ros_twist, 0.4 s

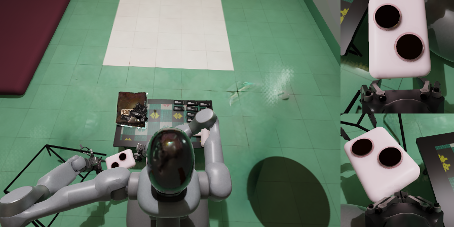R 230 243 295, 3 51 -86, 99 -14 -4, 0. L 154 428 286, 17 -26 -95, -91 -41 -5, 76. Camera -98 10 1577, 47 0 -88, 4 -100 2

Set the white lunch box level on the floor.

right_twist: {linear: {x: 0.004, y: 0.002, z: -0.223}, angular: {x: 0.02, y: -0.01, z: 0.00}}
right_gripper: {position: 0.000}
left_twist: {linear: {x: 0.006, y: -0.004, z: -0.224}, angular: {x: 0.00, y: 0.00, z: 0.01}}
left_gripper: {position: 0.075}
